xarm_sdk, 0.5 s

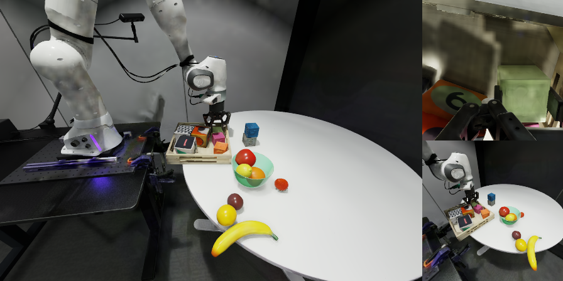R 520 84 54, 3 0 -100, 100 1 3, 54. Camera 394 -641 478, 11 82 -56, 99 -13 0
arm.set_servo_cartesian([520.5, 83.6, 53.8, 178.4, 0.1, 90.6])
arm.set_gripper_position(520)

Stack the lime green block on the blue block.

arm.set_servo_cartesian([527.6, 80.2, 142.7, 181.0, 0.1, 96.4])
arm.set_gripper_position(132)
